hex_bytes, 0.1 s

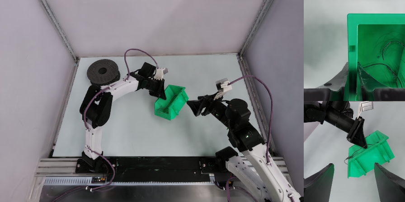R 156 670 397, -58 13 80, 78 36 51, 65. L 33 864 533, 70 70 13, 64 -55 -53, 9. Camera 965, -3 86 51, 100 4 0

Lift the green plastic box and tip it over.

7CF7BD7F888084774E61581285D7D46DB7C873CFFF
